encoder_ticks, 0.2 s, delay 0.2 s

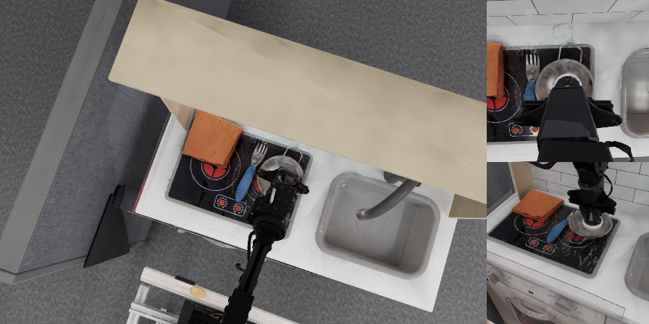R joints -3 13 24 2 36 -5, 347 -19 61, 28 -1 -96, 0 -100 1, 15. Camera 250 34 918, 12 4 -99, 35 -94 0
2015,2201,2324,2075,2460,1994,15

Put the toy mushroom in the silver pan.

2014,2223,2330,2078,2448,1992,0
